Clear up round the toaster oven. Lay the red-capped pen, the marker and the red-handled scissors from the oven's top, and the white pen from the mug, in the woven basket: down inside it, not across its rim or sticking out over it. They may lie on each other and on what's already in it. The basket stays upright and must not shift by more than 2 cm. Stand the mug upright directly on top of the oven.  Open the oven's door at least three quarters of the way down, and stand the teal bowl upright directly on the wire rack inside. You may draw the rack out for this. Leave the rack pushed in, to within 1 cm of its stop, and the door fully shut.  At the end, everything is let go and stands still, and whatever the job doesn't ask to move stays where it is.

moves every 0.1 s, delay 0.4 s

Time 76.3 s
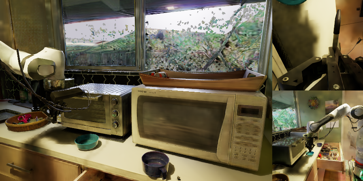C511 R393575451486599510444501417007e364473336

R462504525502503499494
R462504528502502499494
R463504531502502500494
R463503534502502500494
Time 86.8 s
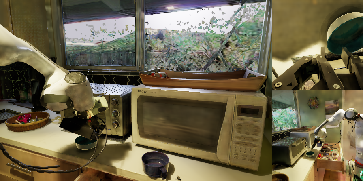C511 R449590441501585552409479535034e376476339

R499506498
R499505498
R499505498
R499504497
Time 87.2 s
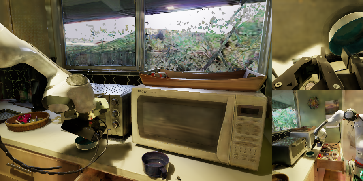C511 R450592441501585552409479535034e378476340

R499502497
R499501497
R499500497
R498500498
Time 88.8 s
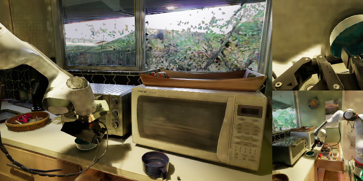C511 R450594441501585553409479535034e379477341

R505525517
R506517516
R507510515
R507505513501500500467
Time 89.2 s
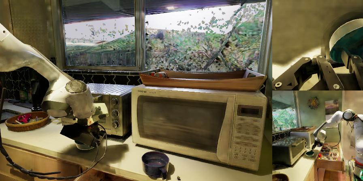C511 R448599442501585553409479535034e380478343

R507502511502500500467
R507502511501500500469
R506503510501500500479
R505503509501500500488
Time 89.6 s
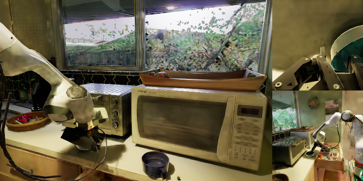C511 R448602443501585552409479535031e382480345

R504504506
R502504503
R500504501
R499503499
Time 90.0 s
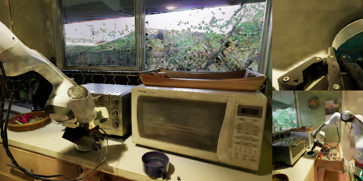C511 R450602445501584554409479535004e383480346

R498503498
R498503498
R498503498
R498503498
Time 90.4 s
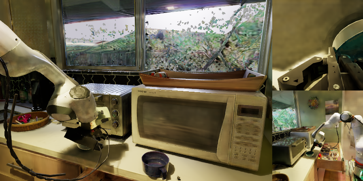C511 R451602446501584554409479535004e383481347

R498503498
R498503498
R498503498
R496493495
R494482492
R493478490
R492473489
R493474490
R493475491
R494477492
R494480492
R494481493
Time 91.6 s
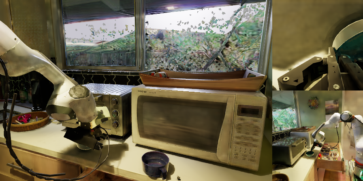C511 R450601446501584553408480534004e383480346

R495481493
R495481494
R497484496
R498490498
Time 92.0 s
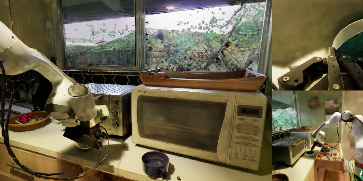C511 R450600445501585553408480534004e381479344

R499497499
R500502500
R501504501
R502504502
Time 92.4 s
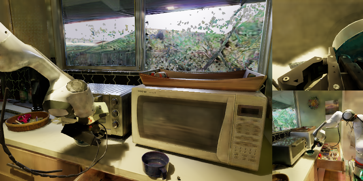C511 R449595444501584554409479535004e379478342

R503503503
R503502503
R503502503
R503502503
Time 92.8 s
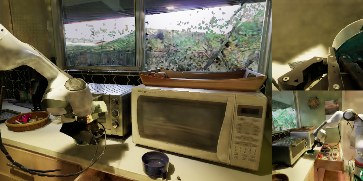C511 R448595443500584554409479535004e378477341

R503502503
R503501503
R503500504
R503500503
R503499503
R502500502
hold
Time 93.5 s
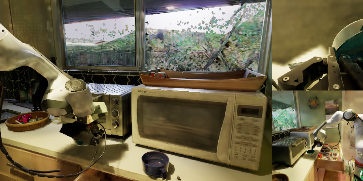C511 R448596443500585553409478535004e379477342

hold
hold
hold
R513499494
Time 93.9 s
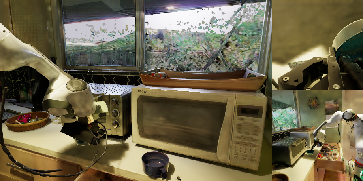C511 R449595444500584554409478535004e379478342

R525499490
R538499485
R544500482
R545501482
R545501483
R544500484
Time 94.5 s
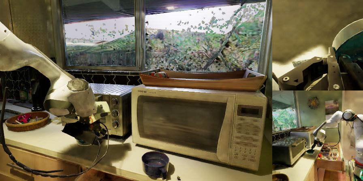C511 R454595442503585553409480536004e381478342

R543500485
R543500486
R541501487
R537501488
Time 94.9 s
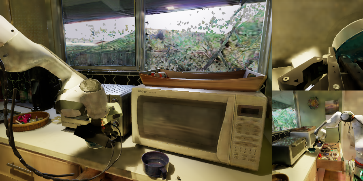C511 R470595434503585553409481537004e386480343

R529501492
R521506495
R515509497
R510511498
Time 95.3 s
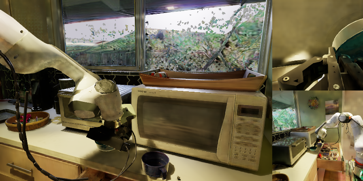C511 R483596429503585553409481537004e392483343

R508510498
R505508499
R502507500
R500506501
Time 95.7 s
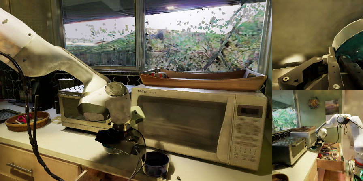C511 R488598428503585552409481537004e395485344

R499506502
R499506502
R499506502
R498506501
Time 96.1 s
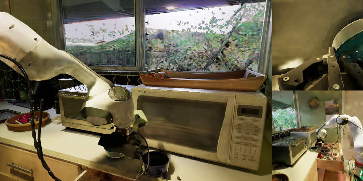C511 R489602427503586552409481536004e398487345

R498505501
R498505501
R498505501
R498505501
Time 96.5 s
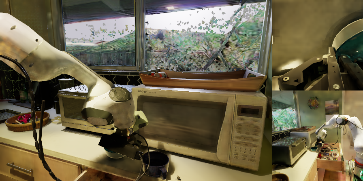C511 R489602427503585552409481536004e398487345

R498505501501499502528
R498505501501499501528
R498505501500500501526
R499499502501500500517
R501492502501501499508
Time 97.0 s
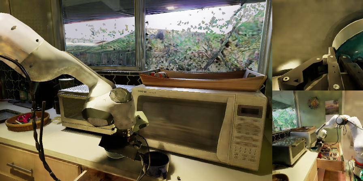C511 R489603427501585553409480535011e399488345

R502489502
R501491500
R499493499
R498496498
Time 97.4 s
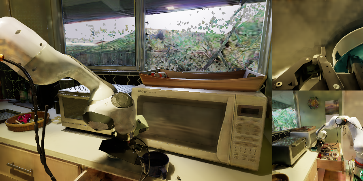C511 R489605428500585553409479534033e400489346

R497497497
R497499497
R496501497
R496502497
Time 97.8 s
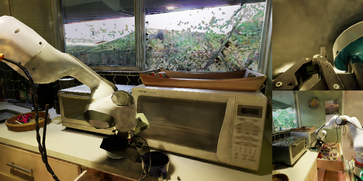C511 R490603428501584554408479534033e400489346

R497502497
R498501498
hold
hold
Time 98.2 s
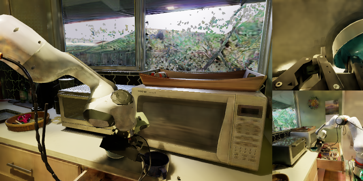C511 R489603428501584554408479535033e399488345

hold
hold
hold
hold
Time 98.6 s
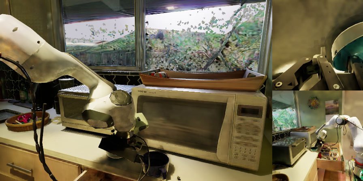C511 R489603427501585553409479535033e399488345

R500488497
R500475493
R500456486
R499442479
R502446470496497499500
R506457463493495497500
R511477457489493495500
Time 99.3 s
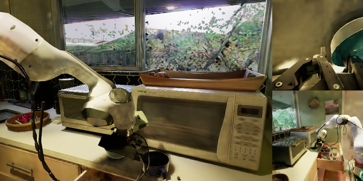C511 R490598427503584554409480536033e397486343

R516493455486492493500
R519503456485492492500
R518507461486492493500
R516506469488494494500
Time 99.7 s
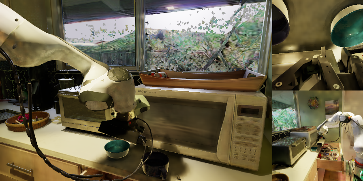C511 R494582418507587550407488534033e391481338

R514509476490494495500
R514511482492495495500
R513513486493496495500
R514515488494496496500
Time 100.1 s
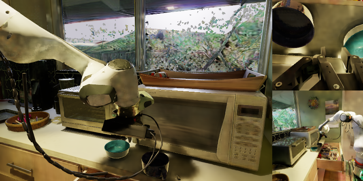C511 R499583407511591539404499529033e390480336

R513516490494496496500
R513514491495496497500
R512515494495496497500
R511515496496496498500
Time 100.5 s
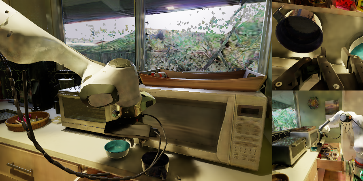C511 R500584404513593536404503528033e391480336

R510516498497497498500
R510514499497497498500
R509511499497497499500
R508509500498497499500
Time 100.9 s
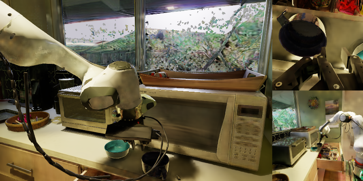C511 R501586403514593534404505527033e392481337

R508507500498497499500
R508506500498497499500
R508506500498497499500
R508505500498498499500
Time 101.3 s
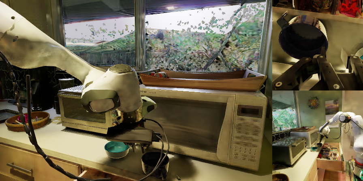C511 R502588402514593533404505527033e392481337

R508504501
R507502501
R504500501
R501499501
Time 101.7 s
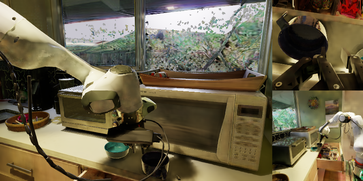C511 R502590402514594532403506525033e393482338

hold
R498499500
R498499499
R498499499
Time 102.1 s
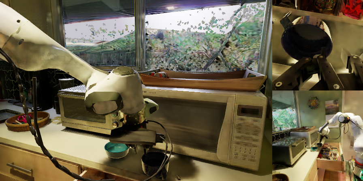C511 R504590402515594532403507524033e394483339

R498499499
R498499499
R498499499
R498499499
R498499499
R498509503
R499519506
R500526508
R502531510
R505530512
R507527513
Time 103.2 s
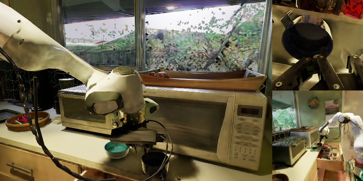C511 R504591403514594531403507524033e395483339

R508518512
R508510511503500498500
R507504509503500498468
R506501508503500498468
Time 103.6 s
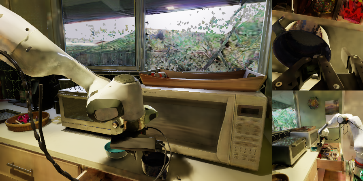C511 R503599404513595530403506524033e397485341

R505501507503500499471
R505502507503500499480
R504502505502500499490
R503503503
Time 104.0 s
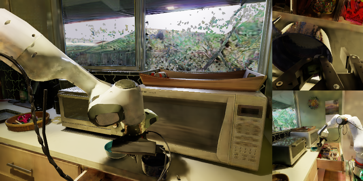C511 R504601405513595529403506524020e399487343

R499494499
R495483496
R493478495
R492474494
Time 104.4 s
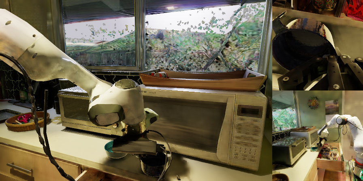C511 R505601406515594531403507524005e399487343

R491477493
R490482493
R489487492
R489491491
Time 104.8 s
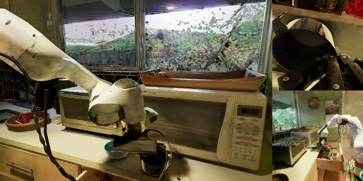C511 R506599407516593532403508524005e399487343

R489492491
R489492491
R490492491
R492494492
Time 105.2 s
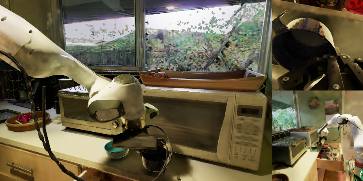C511 R506596407516593533403508524005e398486342

R494496494
R496499497
R499501499
R501502501
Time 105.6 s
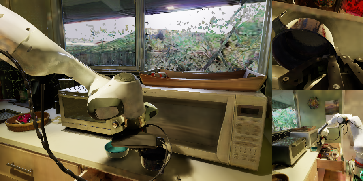C511 R504594406514594532403507524005e396484341

R502502502
R502502502
R502501502
R502501502
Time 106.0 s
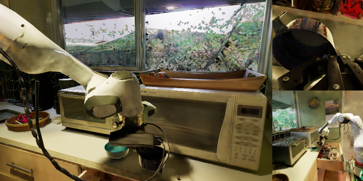C511 R502594405514594532403506524005e395483340

R502501502
R502501502
R503501502
R503501501
R503501501
R503501501
R495491505500498499496
R488481509500496499496
R476464515500494500496
R465449518501492500496
R456438519501490501496
R451434518501490501496
R448435515501490501496
R447439514500490501496
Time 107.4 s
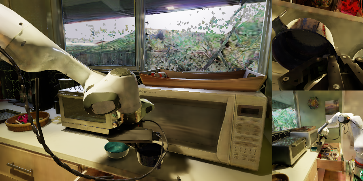C511 R499588409513594532402508519005e392481339

R447442513500489501496
R447444513500489501496
R448444514500489501496
R449444514499490501496
